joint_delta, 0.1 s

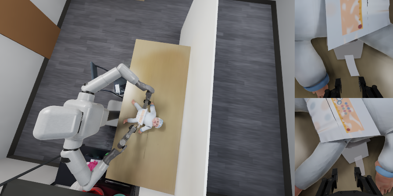R joints 43 57 -81 -111 52 33 4, 352 -65 104, 29 56 -78, 88 -47 -2, 31. L joints -85 45 121 -70 -39 -2 -53, 446 219 86, -6 -43 -90, -99 14 0, 32. Camera 474 131 1166, -3 15 -99, 99 16 0

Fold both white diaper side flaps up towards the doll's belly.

R496481518495509552484501 L500500500500500500500499
